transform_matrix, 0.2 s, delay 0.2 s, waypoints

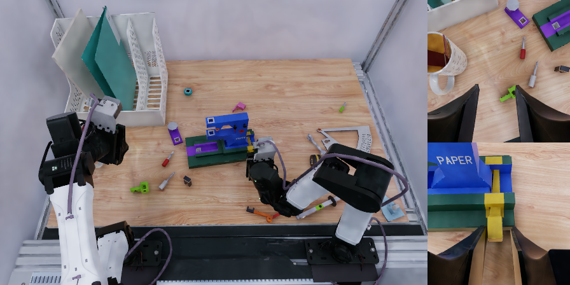R 289 -80 36, 95 12 -30, 13 -99 1, 26. L 229 302 238, 78 -26 -57, -34 -94 -4, 37. Camera -200 51 920, 53 0 -85, -1 -100 -1
right matrix: 0.292 0.128 0.948 0.289 0.050 -0.992 0.118 -0.080 0.955 0.013 -0.296 0.036; gripper: 0.026
left matrix: 0.527 -0.337 0.780 0.229 -0.223 -0.941 -0.256 0.302 0.820 -0.039 -0.571 0.238; gripper: 0.037

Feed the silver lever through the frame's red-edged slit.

right matrix: 0.299 0.129 0.945 0.245 0.065 -0.991 0.115 -0.088 0.952 0.027 -0.305 0.046; gripper: 0.025
left matrix: 0.521 -0.344 0.781 0.229 -0.232 -0.938 -0.258 0.302 0.822 -0.047 -0.568 0.239; gripper: 0.036
